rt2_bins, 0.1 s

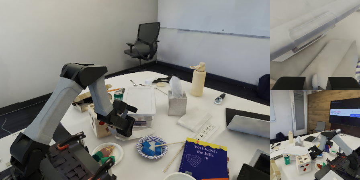R 467 72 17, 70 -1 -72, 6 -100 7, 7. Camera -23 -464 656, 64 63 -45, 70 -72 -2

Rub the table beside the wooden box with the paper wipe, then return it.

0 128 128 126 127 128 128 255
